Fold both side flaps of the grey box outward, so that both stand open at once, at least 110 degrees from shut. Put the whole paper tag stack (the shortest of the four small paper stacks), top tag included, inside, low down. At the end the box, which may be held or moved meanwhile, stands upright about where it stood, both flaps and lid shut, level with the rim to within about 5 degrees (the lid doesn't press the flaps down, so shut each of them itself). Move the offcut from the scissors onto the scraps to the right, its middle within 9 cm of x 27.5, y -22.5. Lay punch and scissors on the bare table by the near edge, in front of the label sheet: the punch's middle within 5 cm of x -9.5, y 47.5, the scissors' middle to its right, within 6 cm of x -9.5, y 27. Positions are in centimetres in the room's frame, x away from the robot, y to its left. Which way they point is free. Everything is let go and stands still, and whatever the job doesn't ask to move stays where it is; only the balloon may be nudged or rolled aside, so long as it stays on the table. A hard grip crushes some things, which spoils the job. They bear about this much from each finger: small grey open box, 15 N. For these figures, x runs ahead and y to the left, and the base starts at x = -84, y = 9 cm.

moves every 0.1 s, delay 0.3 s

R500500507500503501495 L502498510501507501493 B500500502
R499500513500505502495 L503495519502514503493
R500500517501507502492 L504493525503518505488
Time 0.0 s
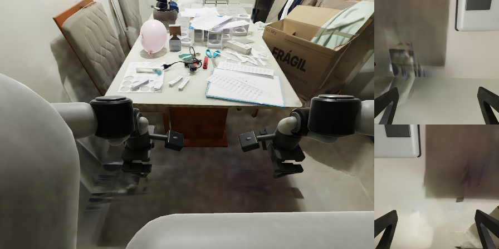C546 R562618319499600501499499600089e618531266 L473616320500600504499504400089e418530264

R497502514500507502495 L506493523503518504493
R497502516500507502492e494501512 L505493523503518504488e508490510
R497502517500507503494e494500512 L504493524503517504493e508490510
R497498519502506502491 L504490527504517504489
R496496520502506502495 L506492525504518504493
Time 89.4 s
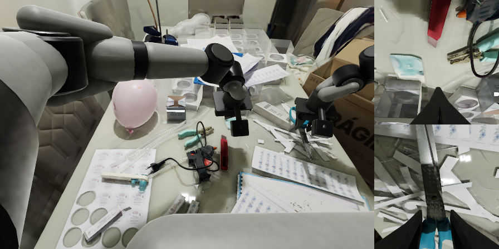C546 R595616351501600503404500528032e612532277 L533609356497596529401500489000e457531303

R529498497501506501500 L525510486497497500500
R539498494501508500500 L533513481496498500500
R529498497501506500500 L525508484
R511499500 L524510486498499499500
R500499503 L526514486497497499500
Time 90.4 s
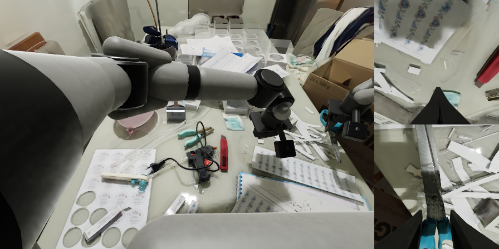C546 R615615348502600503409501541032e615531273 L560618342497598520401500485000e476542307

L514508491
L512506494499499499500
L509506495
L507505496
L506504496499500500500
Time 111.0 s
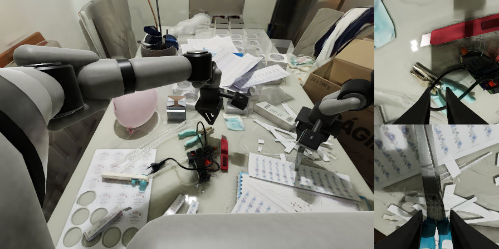C546 R585616337502600503424500564031e616523264 L518614358514599494468499405017e448541301

R472498486500509499500 L483507505500488497507
R470498485499510499500 L482507506499487497507
R468498486499509500500 L483506505499487497500
R466498487500508500500 L482507506500487497500
R467499486499508500500 L483507505500488497500
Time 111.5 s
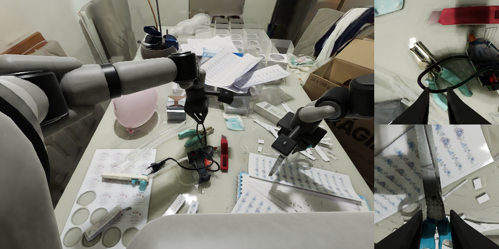C546 R571616330504600502437500578031e615522263 L510615360520598497490499401023e443543298

R469499485499507500500 L483507504500489497500
R480499491500504500500 L489505503500493498500
R484500492499504500500 L496504501500497499500
R486499493500505500500 L500502501
R483500490499503500500e493497510 L501501501
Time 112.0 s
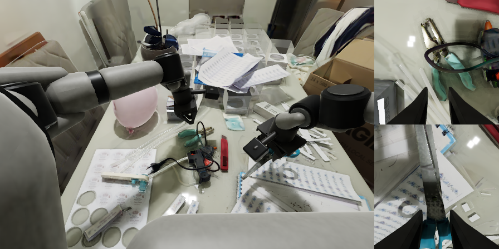C546 R556616324503600502448500586031e614524268 L502618362524597501508499400023e439546296

R485500492499502500500e492495510 L501501501
R489498500501503500500 L501501501
R493497503502503500500
R494500498
R493500497500501500500
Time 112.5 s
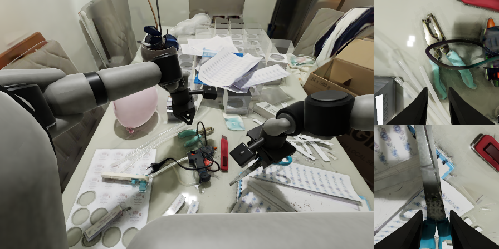C546 R550616321504600501453501588031e612525271 L502618363524597501509499400023e438546296

R493500496
R493500496500501500500e494493505
R494500495e493492505
R497498501
R501498505
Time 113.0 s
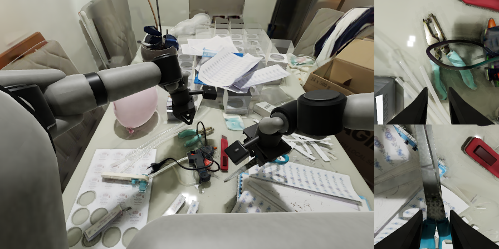C546 R547616319503600500456502590031e610525274 L502618363525597501509499400023e438546296

R502500503
R501500502
hold
hold
hold
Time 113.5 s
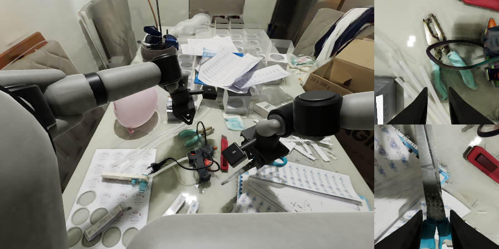C546 R547616319504600501456501590031e609523274 L501618363525597501509499400023e438547296

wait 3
L500508501500496501500
L499517502500492501500
L501522500500495500500
L501522498
L500520500
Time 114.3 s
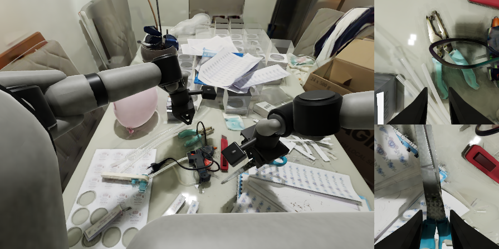C546 R547616320504600501456500590031e609523275 L501621363524597503515500401023e439549296

L501520501
L501521500
L501521499
L500500500
L500500500
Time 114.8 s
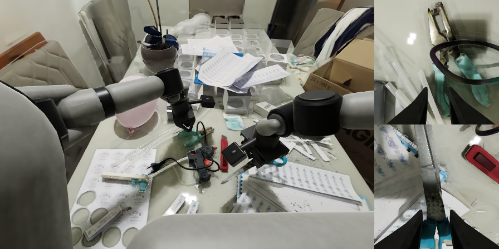C546 R547616320504600501456500590031e609523275 L501629364524597504517500401023e440553296

L499496497
L500496498
L500497499
L498500499
L498501498
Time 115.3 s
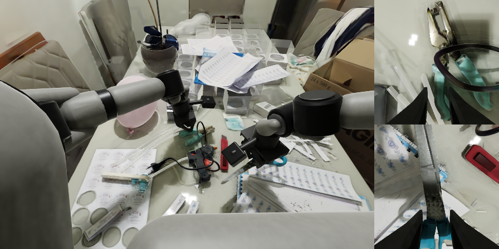C546 R547616320504600501456500590031e609523275 L502628364525597505517501401023e440554296

L498501498
L498501499
hold
hold
hold
hold
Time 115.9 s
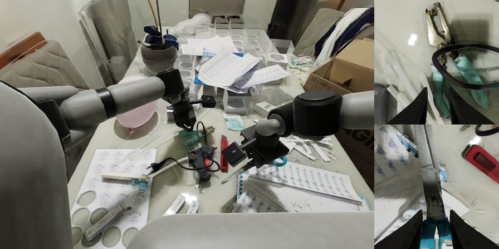C546 R547616320504600501456500590031e609523275 L502628364524597504516500401023e440554296

L500502500500500500491
L500505500500500500491
L501506500
L501508500
L501509500500500500513
L501509499500500500513
L502509498500500499508
L502509496
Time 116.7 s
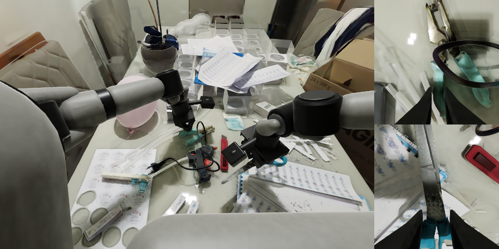C546 R547616320504600501456500590031e609523275 L501629365524597505517501401022e440554296

L501509496
L500500500500500500500
L500500500
hold
hold
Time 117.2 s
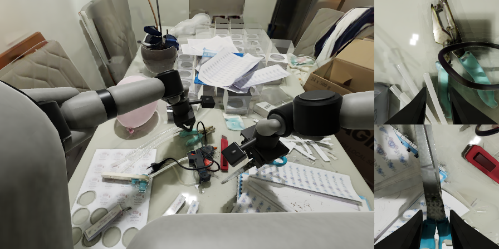C546 R547616320504600501456500590031e609523275 L501629365524597506516502401026e440554296

L501499498
L501498496498500500500
L501498494
L502499495
L502499496
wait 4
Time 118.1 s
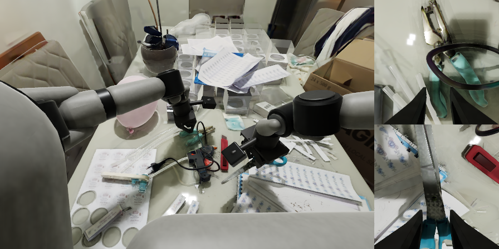C546 R547616320504600501456500590031e609523275 L502628363524597503516499401026e440554296

hold
hold
L500503500500500500506
L500505500501500500506
L500507501
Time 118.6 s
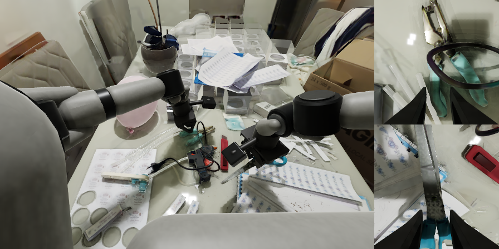C546 R547616320504600501456500590031e609523275 L502628363524597504516500401027e440554296

L500507499
L501506500
L500507501
L500508501
L501507500
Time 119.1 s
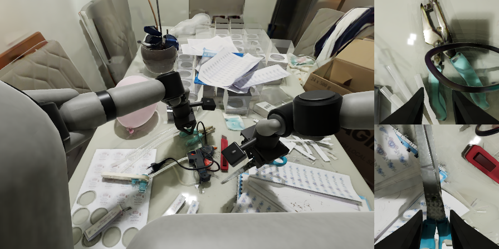C546 R547616320504600501456500590031e609523275 L502630363524597504517500401031e440555296

L501504501
L502502501
L503501501
L503501501
L502501501
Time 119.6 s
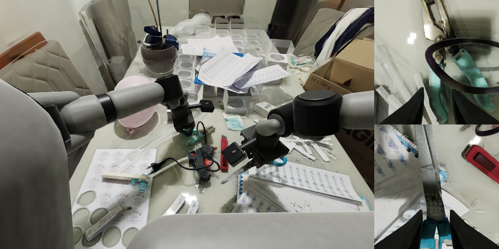C546 R547616320504600501456500590031e609523275 L501632363524597504517500402031e440556295

hold
hold
hold
hold
hold
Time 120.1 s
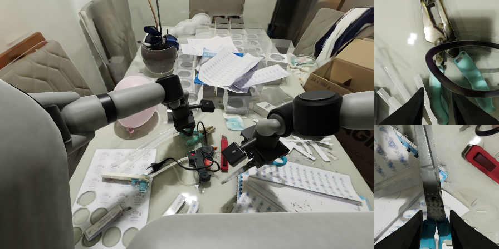C546 R547616320504600501456500590031e609523275 L501632363524597504517500401031e440556295

L500500500500500500491
L500500500500500500491
L500500500500500500482
L501500500500500500485
L500500500500500500487
L500500500500500500492
L500500500500500500492
L500497500500500500492
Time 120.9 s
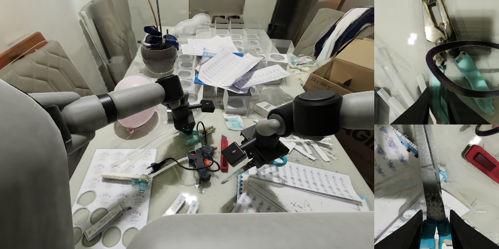C546 R547616320504600501456500590031e609523275 L501632363524597505517500401019e440556295

L500493500
L490493498
L482492497
L471495496
L469496496
L471496495
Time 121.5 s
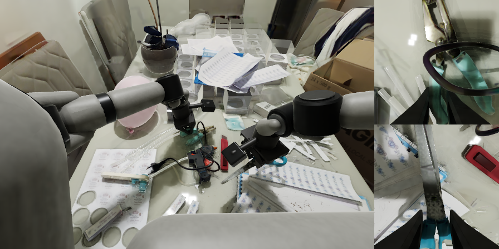C546 R547616320504600501456500590031e609523275 L500631362524597505516501401018e438554294

L472497494
L471498494
L470499494
L477483495
L485468496
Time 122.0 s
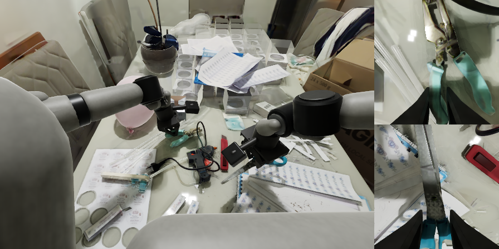C546 R547616320504600501456500590031e609523275 L484630359524597505516501401018e430549288

L493451501
L495443505
L496462503
L496484502
L498499498
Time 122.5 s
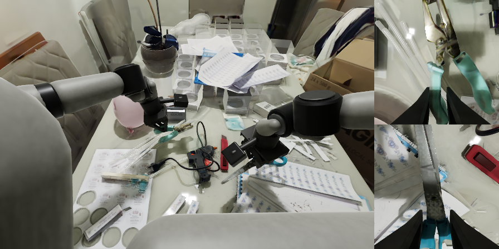C546 R547616320504600501456500590031e609523275 L480616357524597503515499401018e425542284

L499501498
L498501498
L499500498
hold
hold
hold
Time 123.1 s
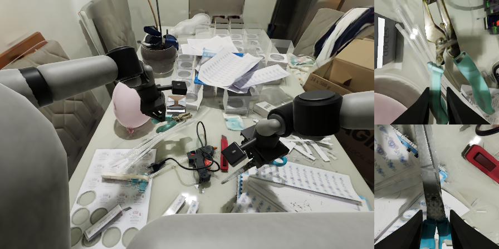C546 R547616320504600501456500590031e609523274 L479611359524597505516501401018e425538283

hold
B496502500
B491505500
B487507500
B484509500
B483509500
B483509500
B483509500
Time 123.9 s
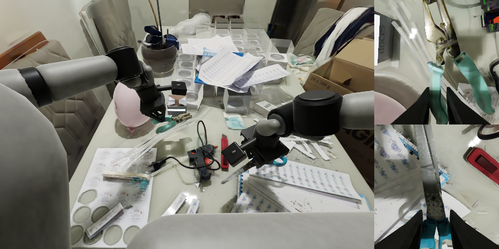C545 R543612320504600501456500590031e605520275 L476607359524597505516501401018e421534284

B483509500
B483509500
B483509500
B483510500
B483510500
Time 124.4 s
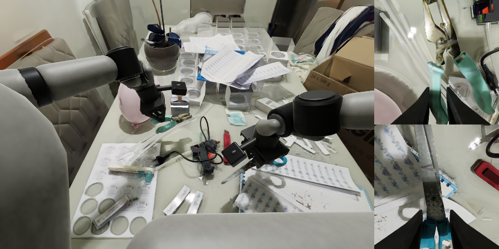C546 R547615320504600501456500590031e609522275 L479610360524597505516501401018e425537285

B483510500
B483509500
B483509500
B483509500
B483509500
